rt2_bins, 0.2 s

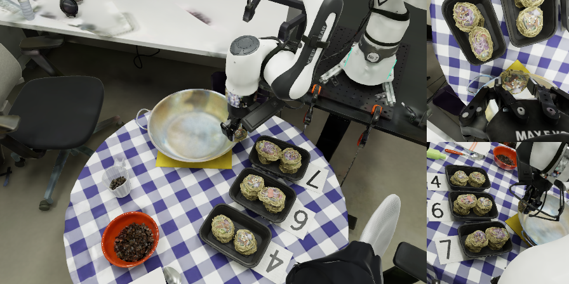R 443 -289 153, -1 1 -100, 93 -36 -1, 55. Camera 1042 -60 958, -53 -28 -80, -47 88 0

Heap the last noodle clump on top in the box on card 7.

0 120 150 127 127 128 146 209
